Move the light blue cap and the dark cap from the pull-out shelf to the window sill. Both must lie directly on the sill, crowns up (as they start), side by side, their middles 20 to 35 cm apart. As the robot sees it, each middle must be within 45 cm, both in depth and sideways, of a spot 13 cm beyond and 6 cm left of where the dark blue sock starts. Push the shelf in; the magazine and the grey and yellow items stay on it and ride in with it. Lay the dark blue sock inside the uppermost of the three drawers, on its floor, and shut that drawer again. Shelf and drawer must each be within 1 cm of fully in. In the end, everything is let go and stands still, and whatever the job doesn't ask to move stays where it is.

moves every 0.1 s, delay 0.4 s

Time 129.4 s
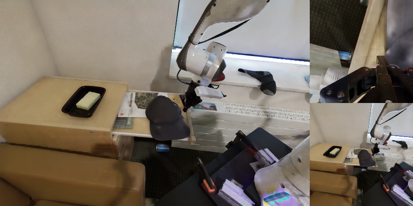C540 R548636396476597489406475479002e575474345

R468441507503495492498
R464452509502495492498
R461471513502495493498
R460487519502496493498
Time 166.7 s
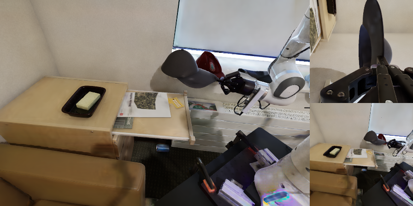C540 R579590405403487522512401498001e619489356

R538478504500513501499
R542477505500514501499
R534480505500512501499
R536480507500513502500
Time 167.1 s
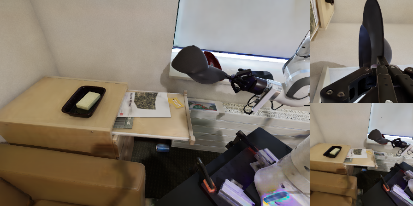C540 R590586406406487530512401496001e623486353

R538481508500514502499
R543480510500516502499
R535483508500513501500
R538483509500514501499
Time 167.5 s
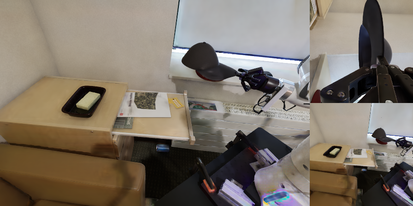C540 R600583406408488537511401495001e627484350

R540483511500514501500
R545483513500515502499
R537485510501513502499
R540487511501513502499
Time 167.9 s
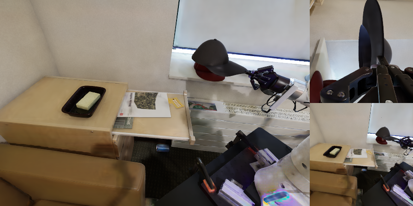C540 R612580408413487547511401494001e630483347

R543488513501514501499
R548489516501515501499
R539490513501512501499
R541492514500513501500
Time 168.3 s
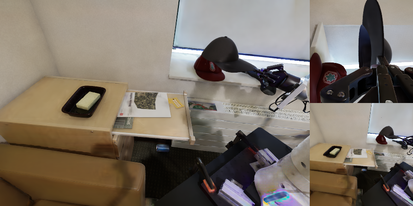C540 R623577411418487556511401493001e633482344

R544495516500513501499
R549496518500515501500
R542499515500513500499
R544502515499513500499
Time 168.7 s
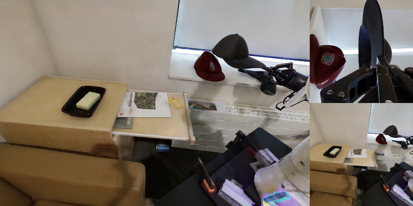C540 R634575413425487564510401492001e636482342

R546504517499514500499
R551504519499515500499
R543504516499513500499
R544505516499513500499
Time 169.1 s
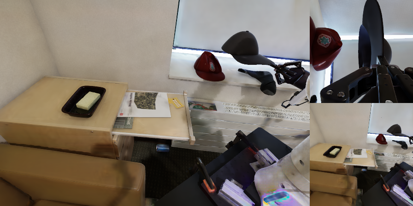C540 R645573417432485572510401490001e638482341

R547505517499514500500
R552505519499515500499
R544505516499513500499
R545506516499513501499
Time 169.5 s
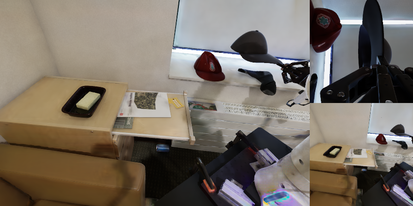C540 R657573421440486579509401489001e640483340

R547508518499513501499
R552509520500515501499
R542508517500512501499
R543510518500512501500
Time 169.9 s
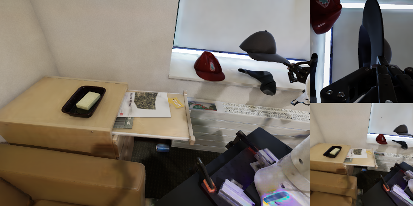C540 R668573424448486584507401488001e642485340

R546512519499513501499
R552513522499514501499
R543511518500512501499
R543513518500511501499
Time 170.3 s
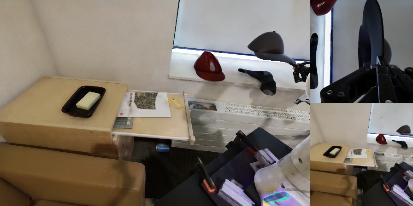C540 R679575428457486589506401488001e644488341

R546515520500512501499
R551518522499513501499
R543515518500511501499
R544516519500511501499
